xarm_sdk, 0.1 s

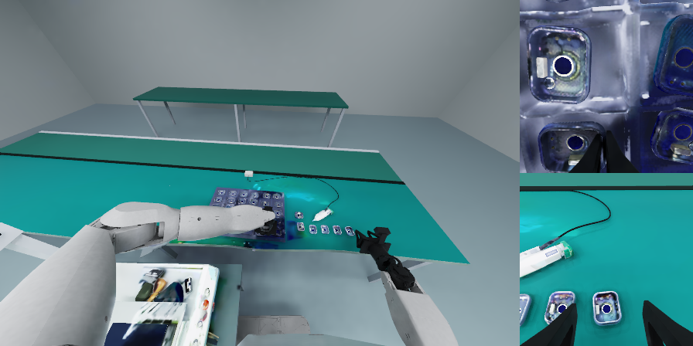R 448 -425 110, 91 -10 -40, -11 -99 1, 50. L 495 25 28, 18 -3 -98, -16 -99 0, 5. Base. Camera 158 59 785, 72 0 -70, 0 -100 0
right.set_servo_cartesian([447.6, -425.4, 109.6, 179.0, -66.6, -5.4])
right.set_gripper_position(474)
left.set_servo_cartesian([494.8, 25.1, 28.3, 179.8, -10.5, -9.1])
left.set_gripper_position(43)
base.move(0.0, 0.0, 0.0)

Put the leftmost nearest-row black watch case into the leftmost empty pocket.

right.set_servo_cartesian([447.6, -425.5, 109.8, 179.2, -66.6, -5.5])
right.set_gripper_position(484)
left.set_servo_cartesian([494.6, 24.6, 28.7, 179.6, -10.4, -9.6])
left.set_gripper_position(0)
